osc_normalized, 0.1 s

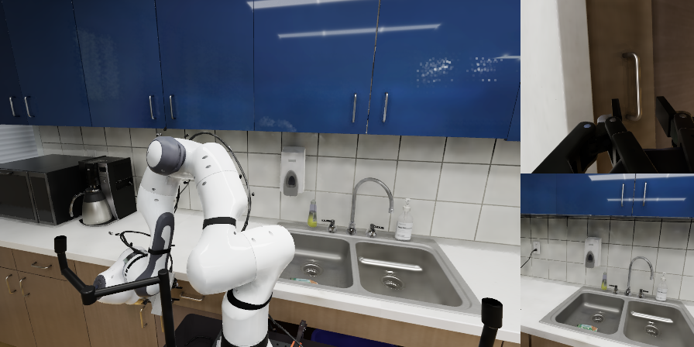R 276 382 148, 77 -23 -60, -62 0 -79, 38. Camera -513 -185 878, 93 27 -25, 27 -96 0

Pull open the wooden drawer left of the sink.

[0.066, -0.005, -0.064, -0.003, -0.008, 0.011, 0.14]
